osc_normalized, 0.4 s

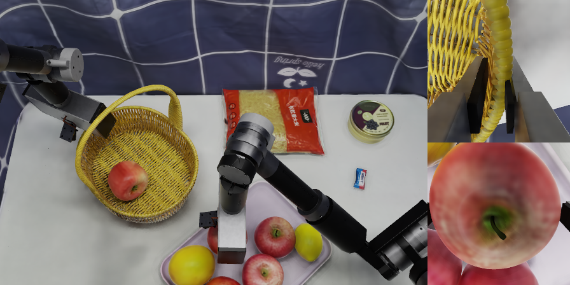R 326 -46 61, 1 1 -100, 100 -3 1, 81. L 555 246 71, 17 -8 -98, 42 91 0, 9. Camera 74 -16 883, 48 0 -88, 0 -100 0

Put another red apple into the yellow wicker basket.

[0.002, -0.002, -0.097, 0.000, 0.000, 0.000, -0.85, 0.000, 0.000, 0.000, 0.000, 0.000, 0.000, 0.93]
